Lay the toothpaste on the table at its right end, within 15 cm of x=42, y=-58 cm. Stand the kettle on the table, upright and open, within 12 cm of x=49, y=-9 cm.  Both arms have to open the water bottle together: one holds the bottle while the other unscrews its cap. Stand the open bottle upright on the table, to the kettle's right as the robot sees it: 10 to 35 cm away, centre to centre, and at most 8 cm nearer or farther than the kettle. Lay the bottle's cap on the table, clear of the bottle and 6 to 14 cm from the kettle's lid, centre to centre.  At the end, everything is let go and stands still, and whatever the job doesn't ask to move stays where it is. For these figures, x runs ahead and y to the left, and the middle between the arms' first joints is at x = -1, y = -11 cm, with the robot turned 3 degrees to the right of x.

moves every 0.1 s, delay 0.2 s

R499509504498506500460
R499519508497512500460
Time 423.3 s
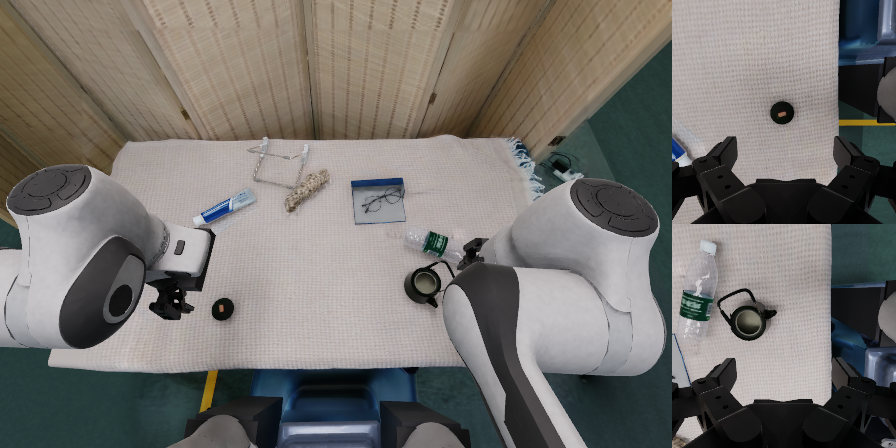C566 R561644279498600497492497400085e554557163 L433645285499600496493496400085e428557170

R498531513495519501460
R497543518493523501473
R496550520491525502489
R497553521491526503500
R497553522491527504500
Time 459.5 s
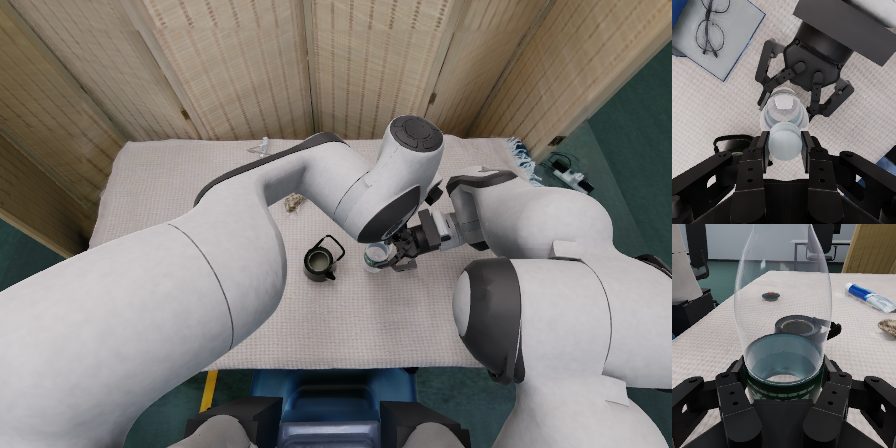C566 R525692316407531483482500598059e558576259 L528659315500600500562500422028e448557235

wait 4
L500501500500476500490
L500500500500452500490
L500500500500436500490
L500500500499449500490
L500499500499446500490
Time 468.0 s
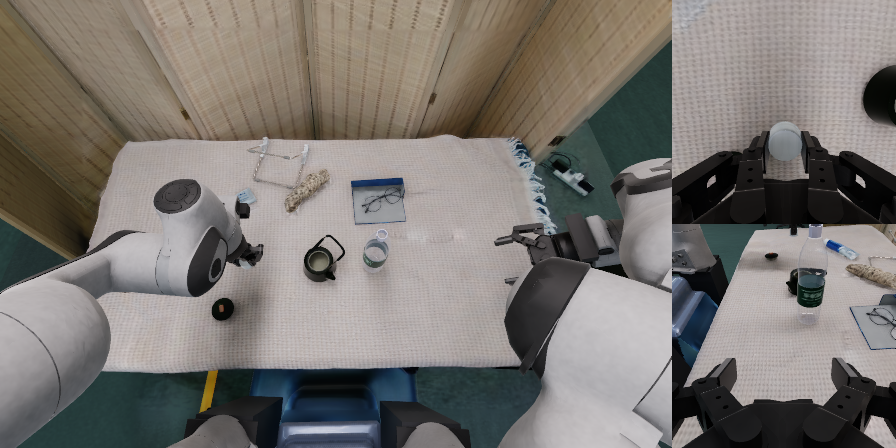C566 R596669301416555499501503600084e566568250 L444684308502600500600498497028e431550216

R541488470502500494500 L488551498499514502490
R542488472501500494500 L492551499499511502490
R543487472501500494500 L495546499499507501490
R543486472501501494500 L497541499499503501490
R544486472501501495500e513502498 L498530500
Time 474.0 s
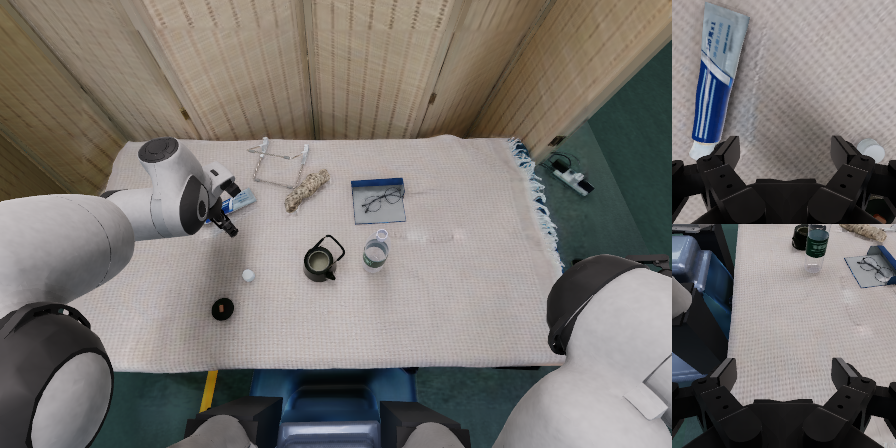C566 R636656279429570508511500599084e575570250 L423691340500600501571501429081e431559244

L488497529498513499500
L490497525499511499500
L490496523499511499500
L489495520499509499500
L491496515499507499500
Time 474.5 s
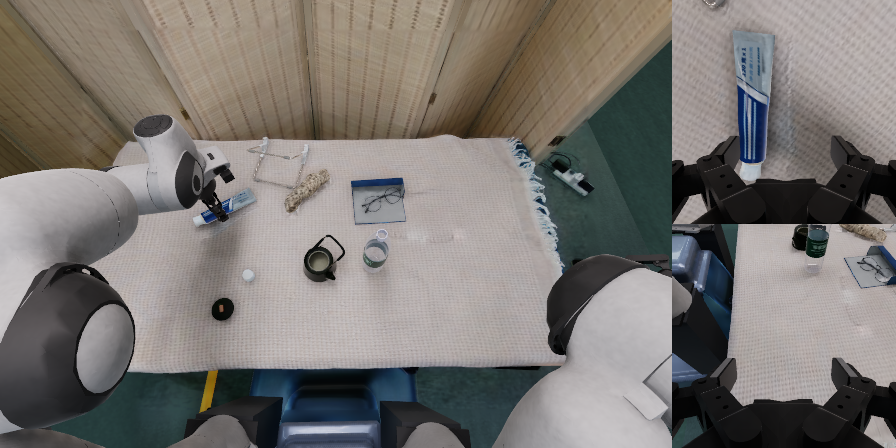C566 R636656279429570508511500599084e575570250 L418691352499600501557501418081e430564252

L492496512499506499500
L494496510499505499500
L494495510499505499500
L494495510499505499500
L493495510499505499500
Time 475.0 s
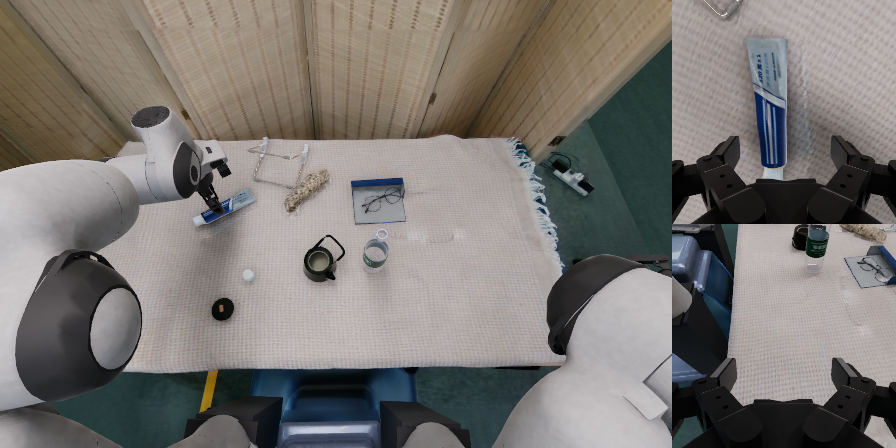C566 R636656279429570508511500599084e575570250 L415691357499600501550501414081e429567256

L493495509499504499500
L494495506499503499500
L495495504
L496495502
L497495501
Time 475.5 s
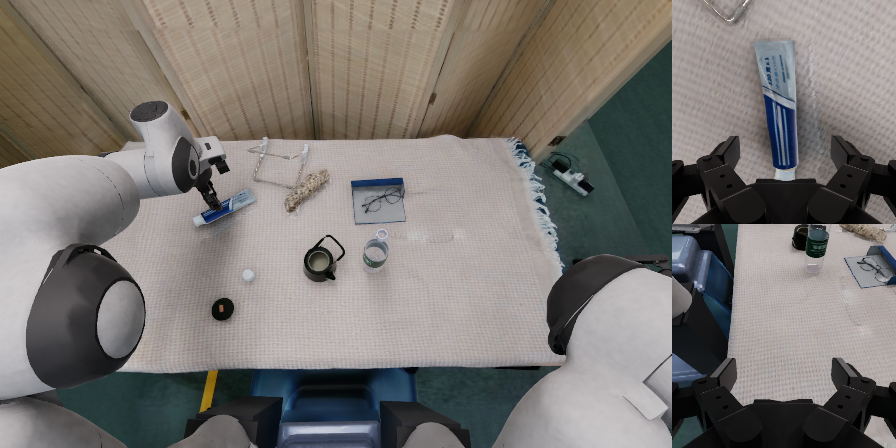C566 R636656279429570508511500599084e575570250 L414690360499600501546501411081e428569257

L497495500
L497495500
L496495500
L497496500
L498498499
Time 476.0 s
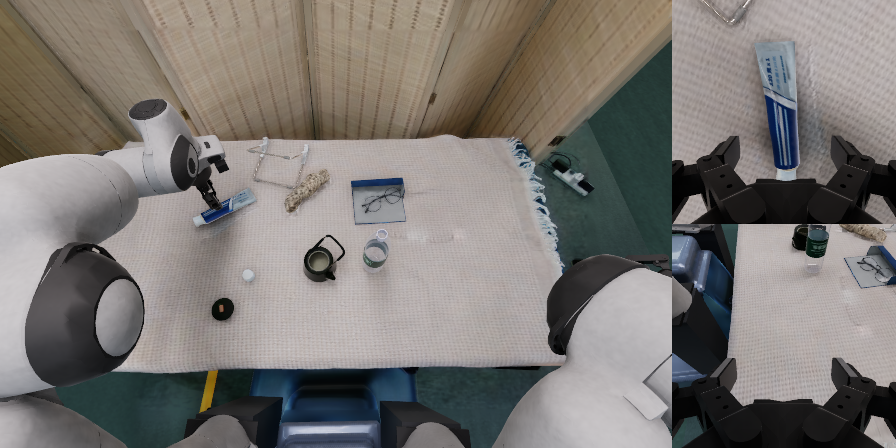C566 R636656279429570508511500599084e575570250 L414690361500600500546501411081e428569258

hold
hold
hold
hold
hold
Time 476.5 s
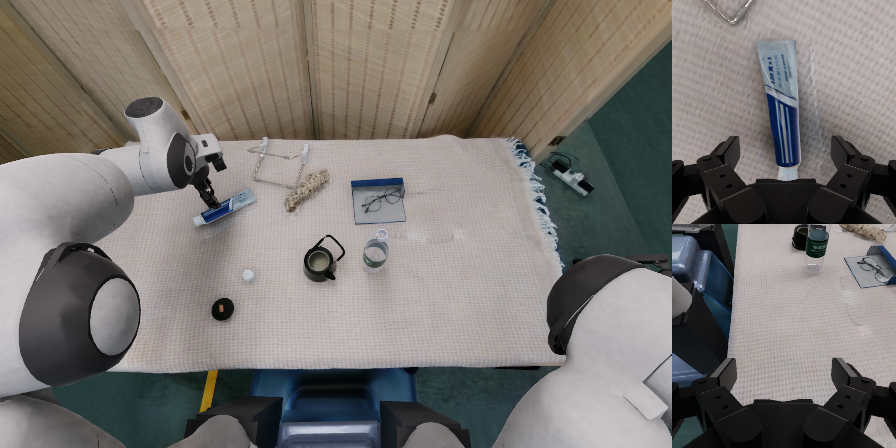C566 R636656279429570508511500599084e575570250 L413689361501600500546500411081e427569258

hold
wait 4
L498511499500496500500
L497522499500493500500
L497534500500490500500
L497544503501488500500
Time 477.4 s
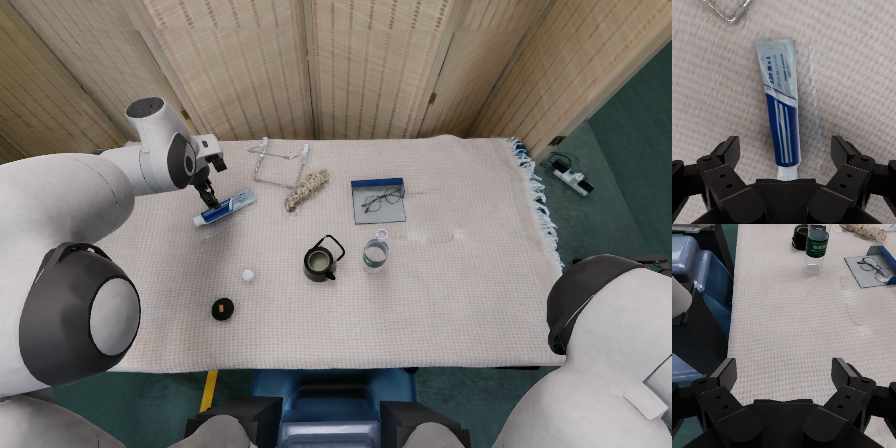C566 R636656279429570508511500599084e575570250 L413690360500600500546500411081e427569258

L498549505501491500500
L499551506501493500500
L500545507502496500500
L501538508502496499500
L501523509502497499500
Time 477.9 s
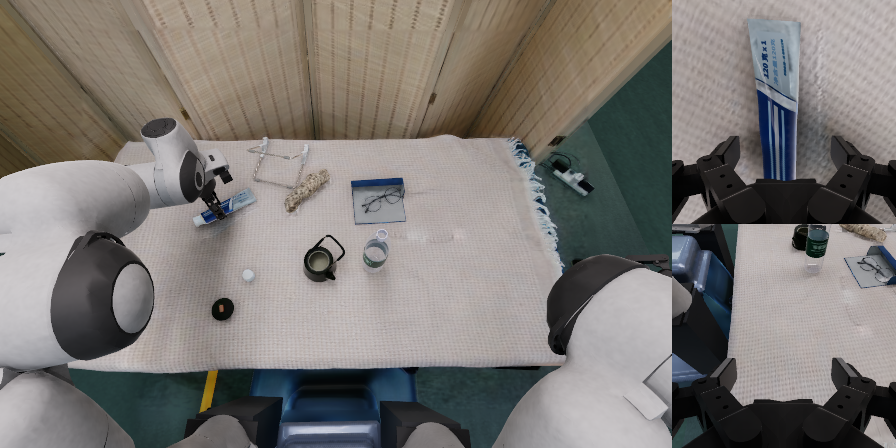C566 R636656279429570508511500599084e575570250 L412704358499600498553499415081e427574263

L502512510502497499500
L502504511503497499500
L502501512503497499500
L502501511503497499500
L503502510502497499500
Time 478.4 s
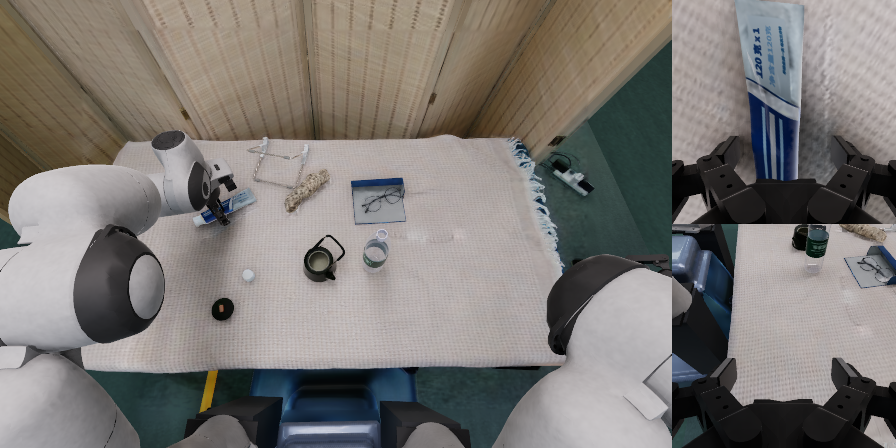C566 R636656279429570508511500599084e575570250 L412711358499600498553499415081e426578267

L502503508502497499460
L502504506501498499460
L501504504500499500460
L500503502500499500460
L499501501500500500460
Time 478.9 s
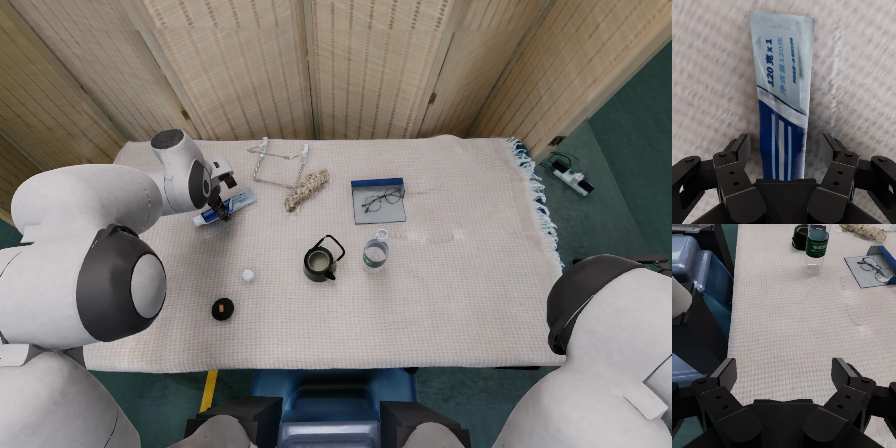C566 R636656279429570508511500599084e575570250 L413711360500600500555500416056e427578267

L499500499500500500463
L499500499500500500466
L499500499500500500466
L499500499500500500466
hold
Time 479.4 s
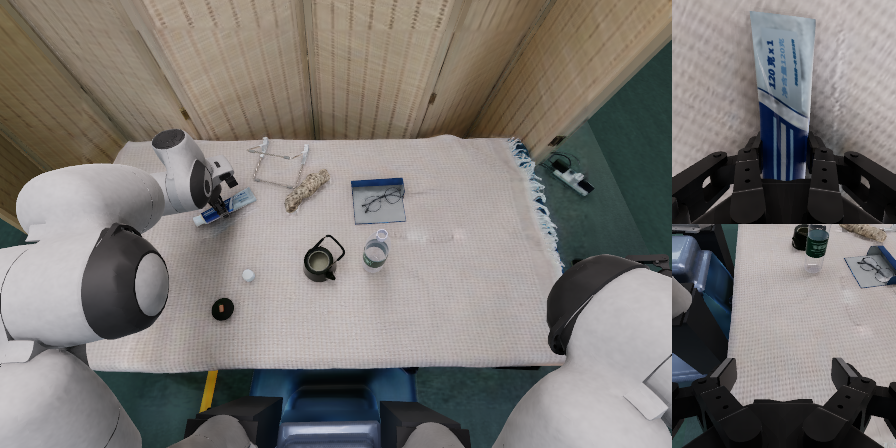C566 R636656279429570508511500599084e575570250 L413712361500600500555500417034e427578267

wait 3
L500485499
L500471499
L500453499
L501437498
L502445495
L503459493
L502477491
L502490490
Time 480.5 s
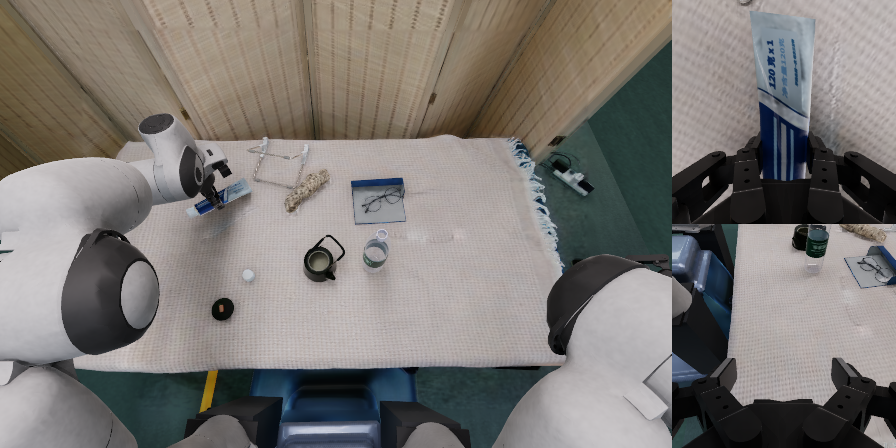C566 R636656279429570508511500599084e575570250 L412700363500600501556501417034e427574264

L502496489
L501496490
L501494492
L500492494
L500492496
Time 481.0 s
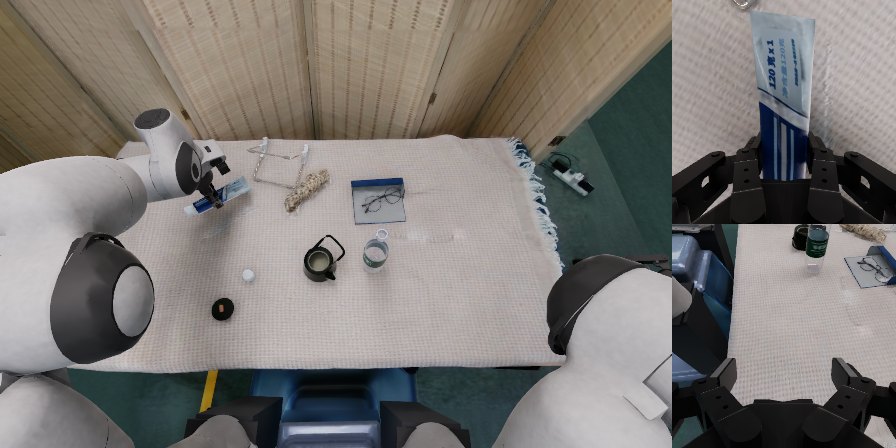C566 R636656279429570508511500599084e575570250 L413698362501600500556500417034e427572262

L499494497
L499497499
hold
L499502501
L500503501
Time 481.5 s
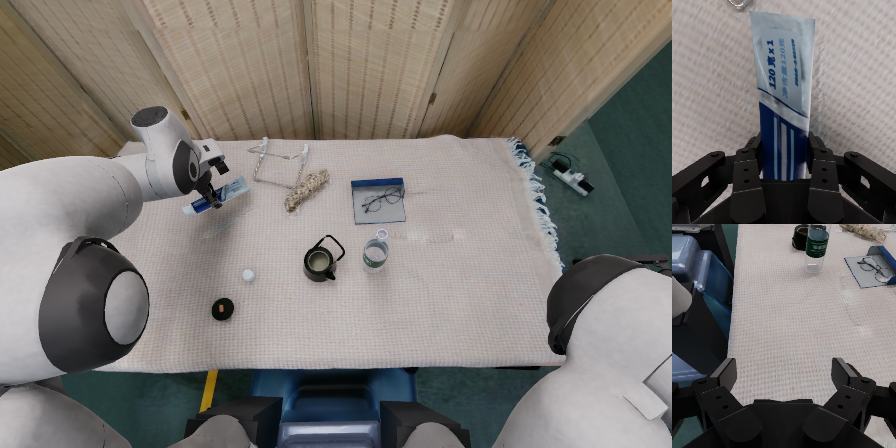C566 R636656279429570508511500599084e575570250 L413695360500600500555500416034e427571260

L500503502
L500502502
L500502502
L500502502
L500502502
L500502502
L508497500
L515492497
L527484493
L535476488500502500490
L540470484
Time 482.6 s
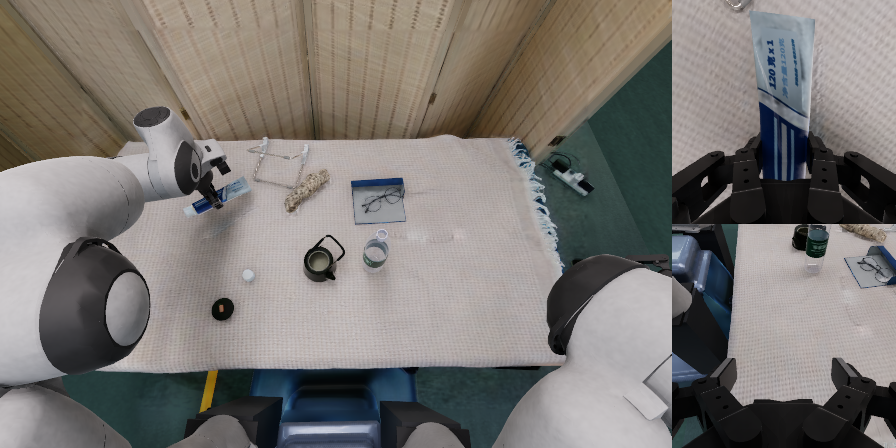C566 R636656279429570508511500599084e575570250 L414695360500600500555500417034e428570259

L541466479500503499490
L540465477500503499490
L538466476500504499490
L537467476500504500490
L537469477500504500490
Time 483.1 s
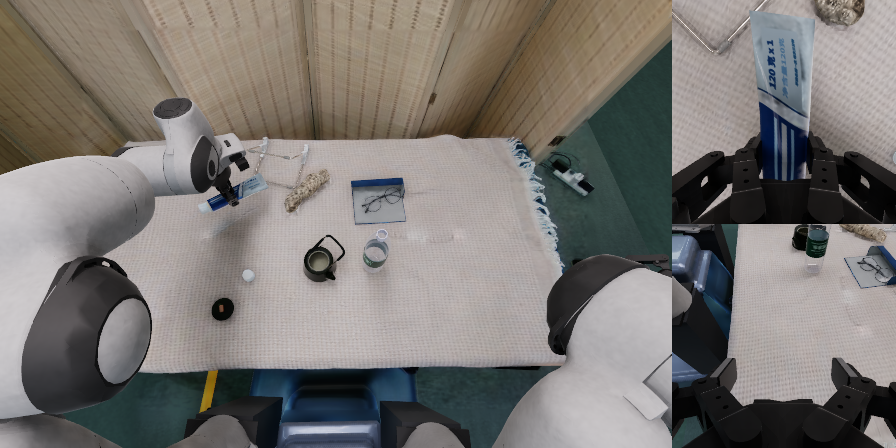C566 R636656279429570508511500599084e575570250 L429687357500600500553500415034e432566254

L538469478499503500490
L538470478499503500490
L537470478500504500490
L537470479500504500490
L537470478500504499490
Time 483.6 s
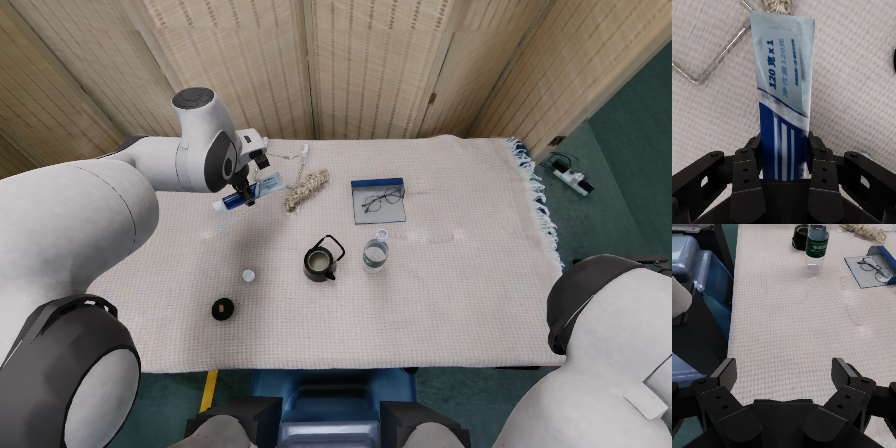C566 R636656279429570508511500599084e575570250 L444677352500600500549500413034e435561246

L537469478500504499490
L536469479500504500490
L536470479500503500490
L536470479500503500490
L537471479500504500490
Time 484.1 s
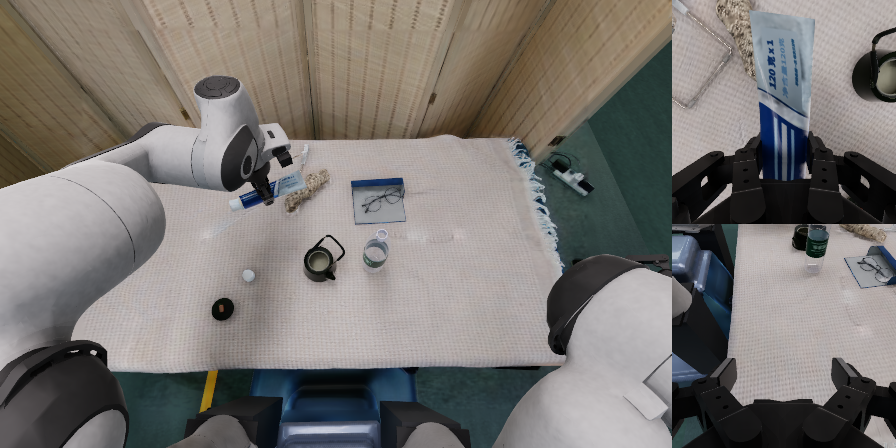C566 R636656279429570508511500599084e575570250 L459667347500600500545500411033e437557239

L537471480500504500490
L537471480500504500490
L538472481500504500490
L539472483500504500490
L540474483500504500490
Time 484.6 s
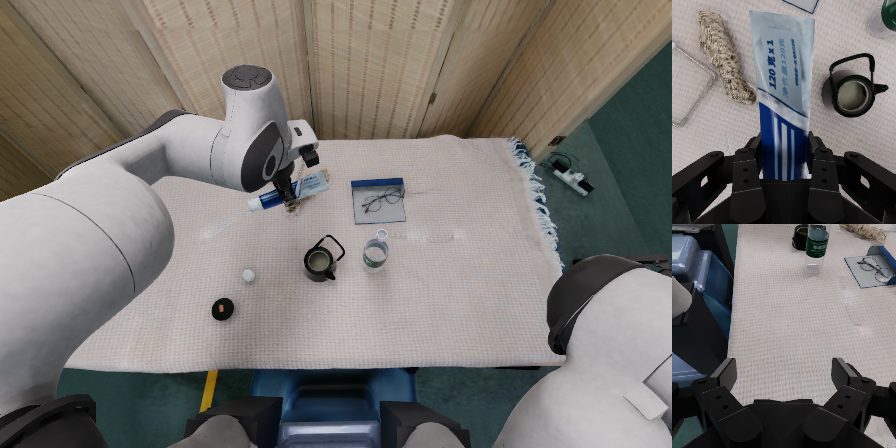C566 R636656279429570508511500599084e575570250 L473658341500600500541500409033e439555233

L541475484499504500490
L541477484499504500490
L542478484499504500490
L542480484500504500490
L543481484500504500490
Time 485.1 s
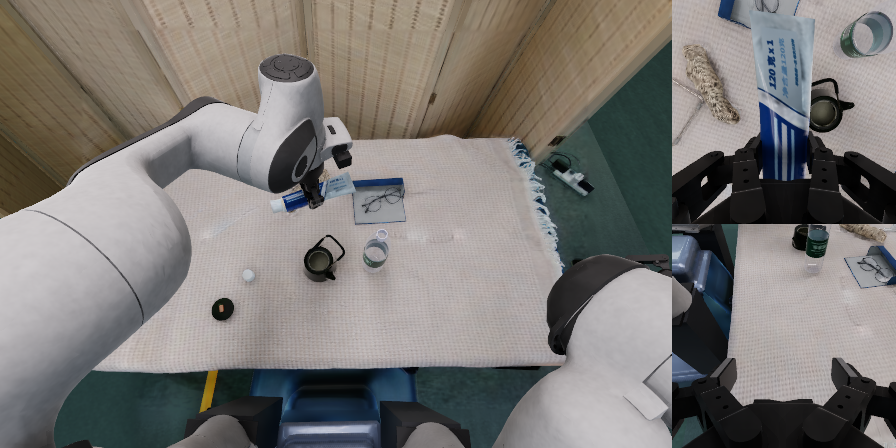C566 R636656279429570508511500599084e575570250 L489650335500600500537500407033e441554230

L543483484500504500490
L544485484500504500490
L544487485499504500490
L545489485499504500490
L546493487499504500490
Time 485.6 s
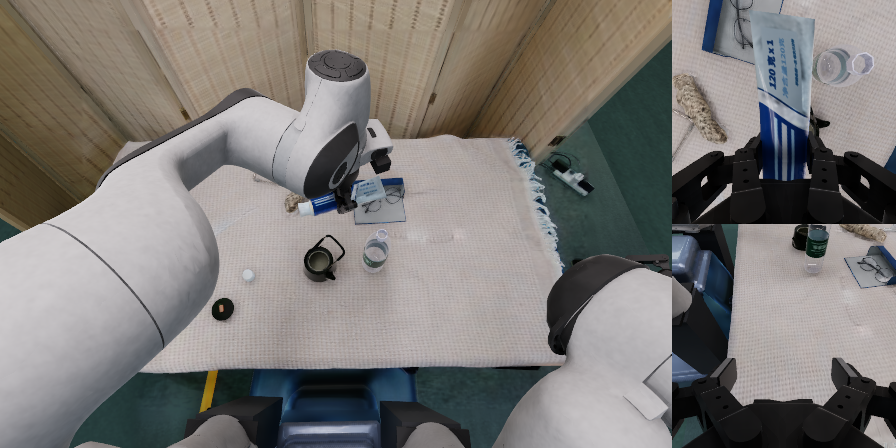C566 R636656279429570508511500599084e575570250 L505645329500600501533501406033e444554229

L548495488499504500490
L549498488499504501490
L549499488499504501490
L550499488499504500490
L550499489498504500490
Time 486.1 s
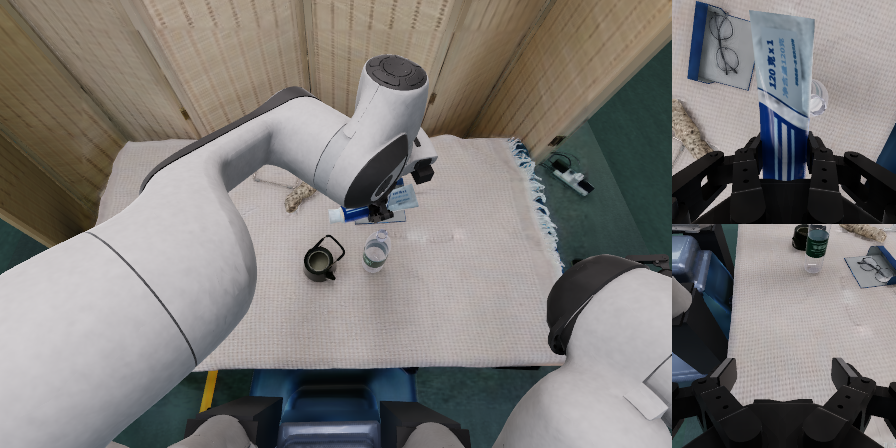C566 R636656279429570508511500599084e575570250 L521643322500600501529501404033e448555230

L549499489498504500490
L549499489499504500490
L550499489499504500490
L550499488499504500490
L550500487498504500490
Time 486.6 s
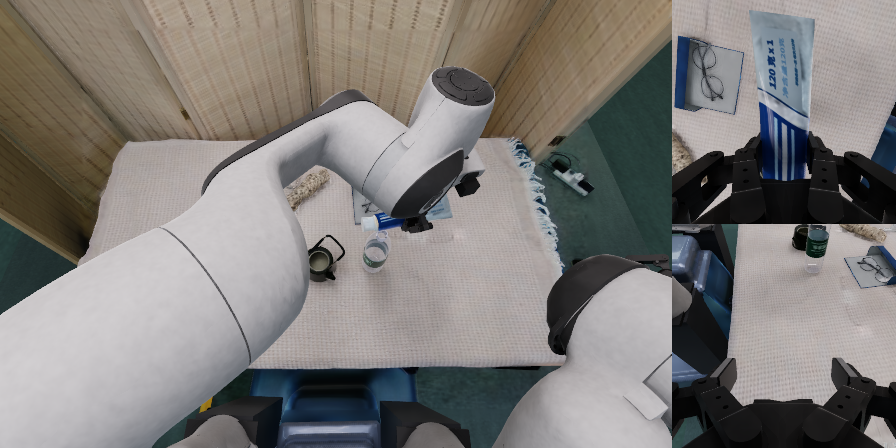C566 R636656279429570508511500599084e575570250 L538643317500600501525501403033e454558234

L551501488498505500490
L550506488499505500490
L550510489499504500490
L548517489499504500490
L545522489498504500490
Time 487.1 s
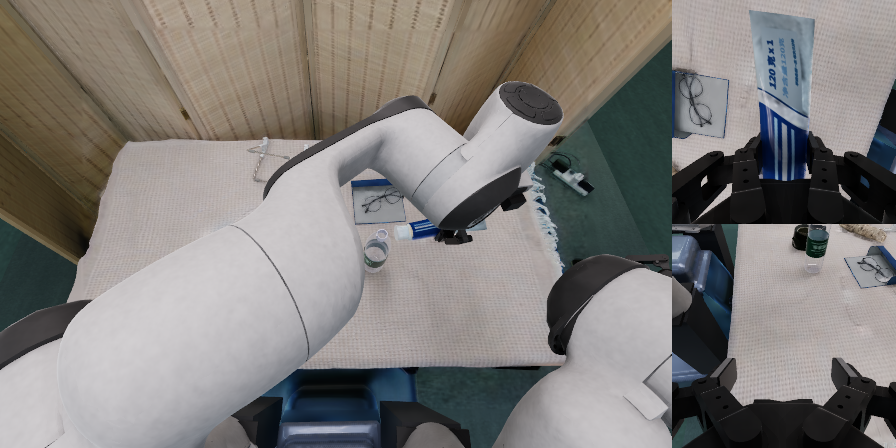C566 R636656279429570508511500599084e575570250 L555644311500600501521501402033e461563238

L541528491498504500490
L538532493498504500490
L534537495499504499490
L532539496499504498490
L528542497500504498490
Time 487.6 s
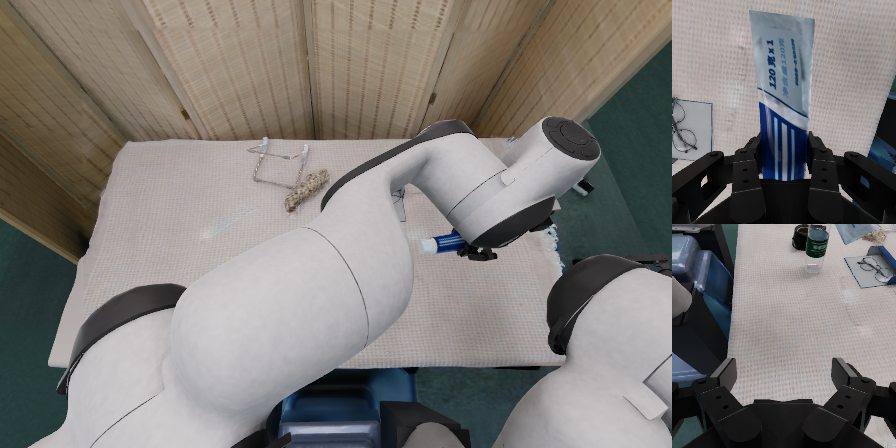C566 R636656279429570508511500599084e575570250 L568654306498600500517501401033e470570242

L524542498500504498490
L522542498500504498490
L521542498500504498490
L521543498500504498490
L521543498500504498490
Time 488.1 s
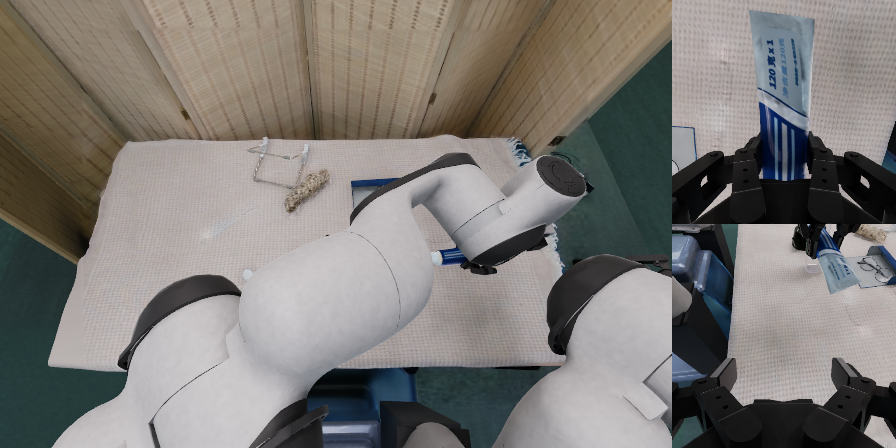C566 R636656279429570508511500599084e575570250 L575671304498600500512500401033e476577246

L521544499500503498490
L522544500
L521544501
L521544501
L517530502
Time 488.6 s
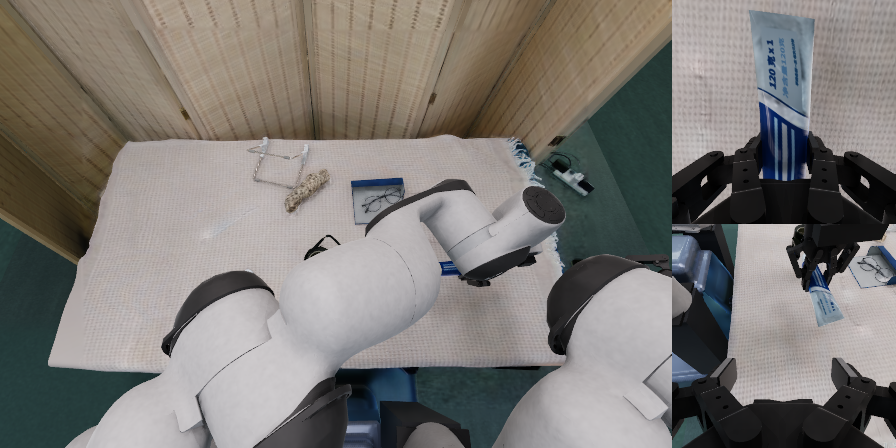C566 R636656279429570508511500599084e575570250 L580688302499600499509499400033e481585249

L515528503
L513524505
L511522505
L510517505
L509515505
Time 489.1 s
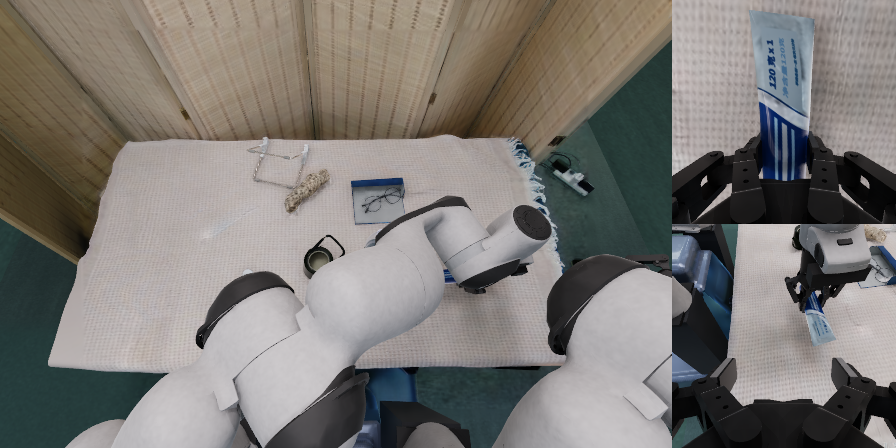C566 R636656279429570508511500599084e575570250 L583701301499600499509499400033e486592251

L509513505
L508512505
L508511505
L508510504
L508510504
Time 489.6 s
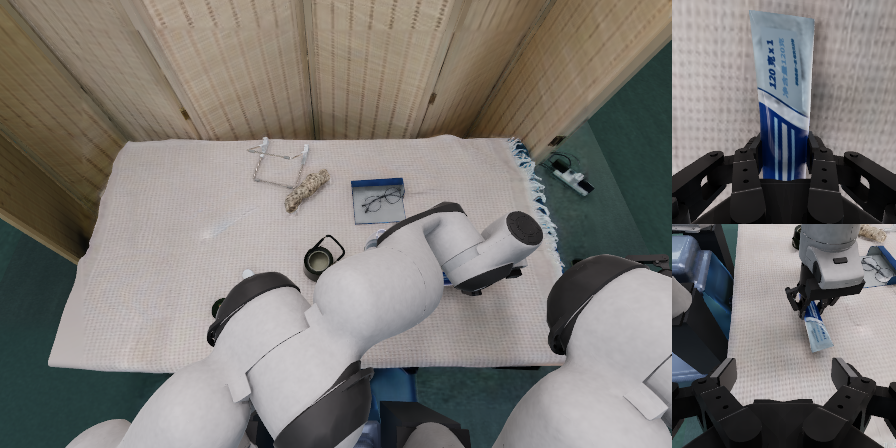C566 R636656279429570508511500599084e575570250 L583707301499600499509499400033e487596251

L508509504
L508508505
L508505505
L508503505
L508501505
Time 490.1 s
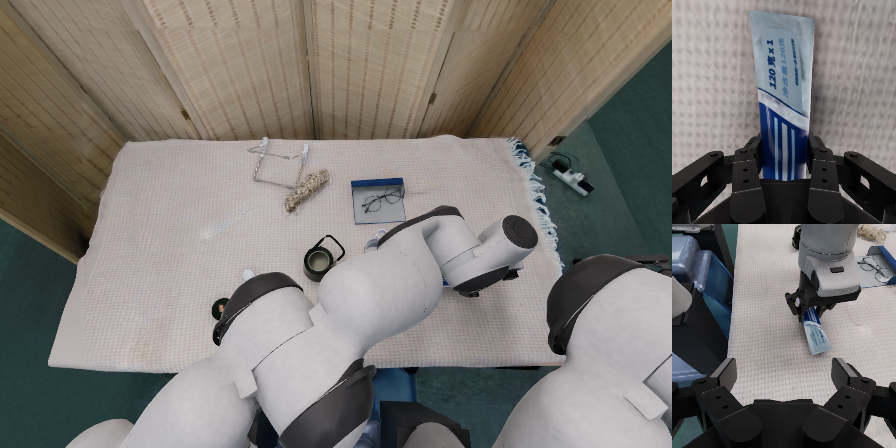C566 R636656279429570508511500599084e575570250 L584711301499600499509499400033e488598252

L507500504
L506500503501500499535
L504500502501500499535
L502500501500500500535
L500501501500500500526
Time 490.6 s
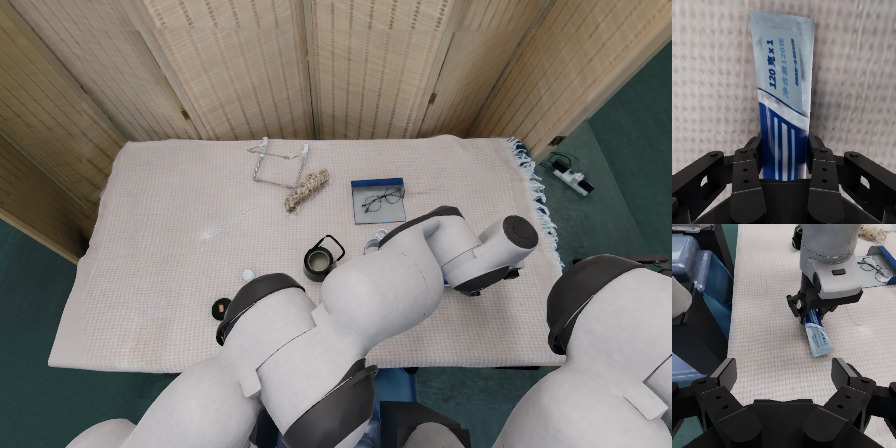C566 R636656279429570508511500599084e575570250 L585711302500600500509500400038e489599252

L499502500499500500514
L498502499
L498502499
hold
hold
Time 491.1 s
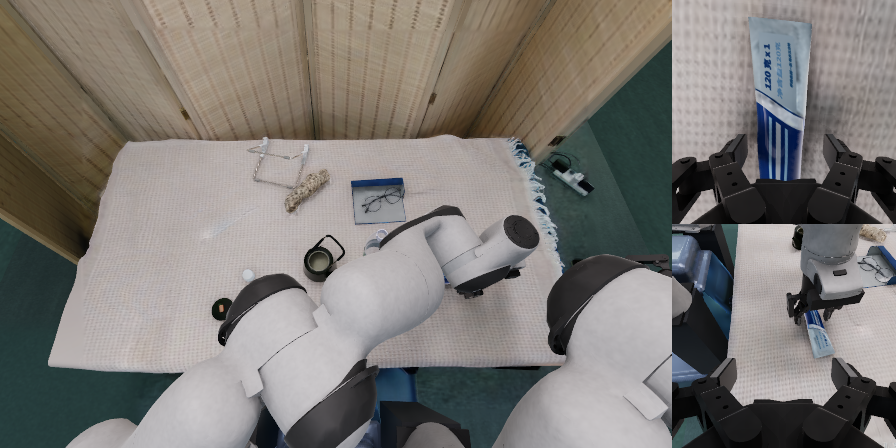C566 R636656279429570508511500599084e575570250 L586711302500600500509500400068e489599252

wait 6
L500499498
L500499498
L501499498
L501499498
L500499498
L500499498
hold
hold
